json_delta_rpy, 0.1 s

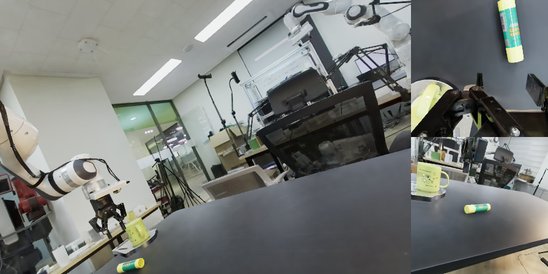R 549 395 115, -1 -10 -100, -100 -1 1, 57. Camera 179 -490 261, 80 60 5, 55 -71 -44

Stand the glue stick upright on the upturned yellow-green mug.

{"arm": {"position": {"x": -9.7, "y": -1.8, "z": -8.1}, "rotation": {"roll": -6.2, "pitch": -0.6, "yaw": 2.4}}}
